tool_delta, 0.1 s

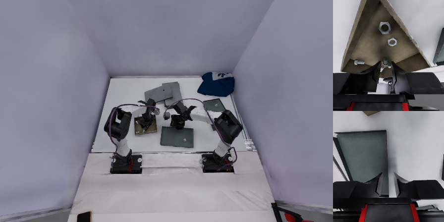R 80 933 404, -43 90 1, 10 4 99, 35. L -164 949 401, -2 100 -4, 81 -1 -59, 34. Camera 969, 0 87 50, 100 0 0

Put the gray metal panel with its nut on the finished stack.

R493499510502497501495 L506499501501503501499
